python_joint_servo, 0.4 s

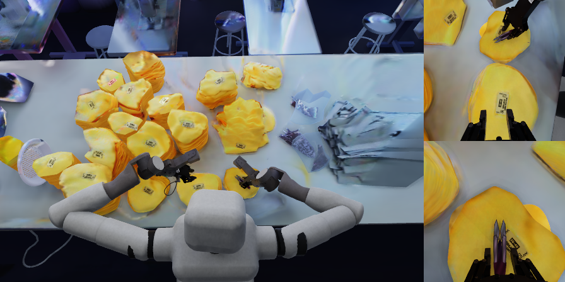R joints 56 66 -86 -122 79 48 -19, 350 -156 34, 30 30 -91, 70 -71 0, 30. L joints -88 72 86 -133 -72 55 -22, 321 96 215, 18 -55 -82, -95 -31 0, 29. Camera -110 5 1309, 48 0 -88, -1 -100 -1
right.servo_j([0.981, 1.153, -1.498, -2.130, 1.383, 0.841, -0.337])
right.gripper.move(0.030)
left.servo_j([-1.542, 1.255, 1.497, -2.315, -1.263, 0.967, -0.384])
left.gripper.move(0.029)

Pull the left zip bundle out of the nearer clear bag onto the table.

right.servo_j([1.061, 1.214, -1.434, -2.172, 1.465, 0.929, -0.306])
right.gripper.move(0.037)
left.gripper.move(0.030)
